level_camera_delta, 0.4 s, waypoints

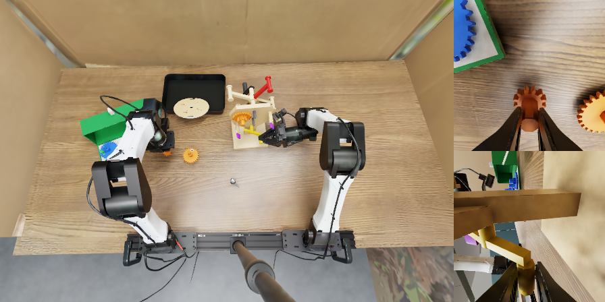R 124 830 336, -97 23 -8, 23 97 2, 15. L -246 840 301, -1 100 0, 100 1 9, 16. Camera 893, -1 94 33, 100 1 0

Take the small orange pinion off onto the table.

R500500500500500500485 L500515496500499500485
